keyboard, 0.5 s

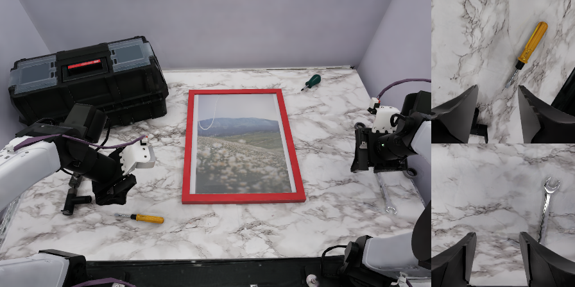R 389 617 384, -2 89 46, 100 3 -1, 52. L -231 609 314, 44 88 14, 34 -2 -94, 50. Camera 707, 0 80 60, 100 1 0

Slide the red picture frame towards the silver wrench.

R> a122 r5 w46 k12 q4 x1 L> a113 r2 w31 q48
